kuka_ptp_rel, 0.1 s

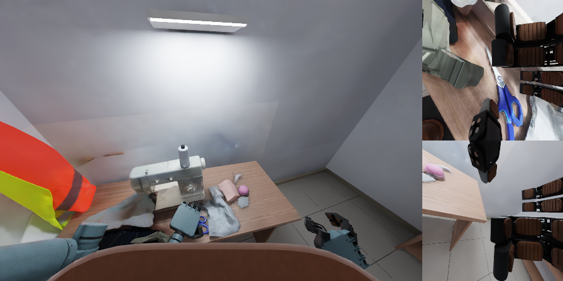R joints 88 -94 34 70 -97 -132 -37, 272 -423 178, 80 0 -60, 2 100 3, 71, tips -75 -65 114, -92 -148 119, -69 -160 116, -14 -82 62, 5 -92 53. L joints -114 -89 6 89 63 -79 108, 334 101 35, 7 25 -97, 99 7 9, 60, tips -73 72 109, -83 142 115, -60 154 113, -12 82 59, 8 92 54. Torso joints 136. Base. Camera 54 0 711, 84 0 -55, 0 -100 -1

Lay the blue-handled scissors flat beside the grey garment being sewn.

R: GRIP(72.7)
L: PTP_REL {A1 0.00, A2 -0.14, A3 -0.11, A4 0.17, A5 -0.24, A6 0.01, A7 0.06}
L: GRIP(84.8)
L: SET_thumb({thumb_x -0.6, thumb_y -2.3, thumb_z 1.4})
L: SET_index({index_x -3.5, index_y 7.5, index_z -0.6})
L: SET_middle({middle_x -3.2, middle_y 7.4, middle_z -1.0})
